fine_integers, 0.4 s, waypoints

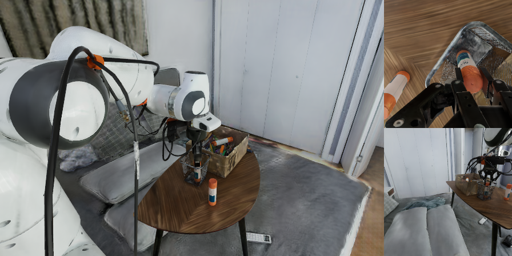R 503 56 100, 0 0 -100, 79 61 0, 28. Camera -55 -319 603, 72 51 -47, 57 -82 -2
50347,5571,10003,13836,28200,36,2763

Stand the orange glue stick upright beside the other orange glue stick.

50339,5512,22859,13973,28185,-106,0
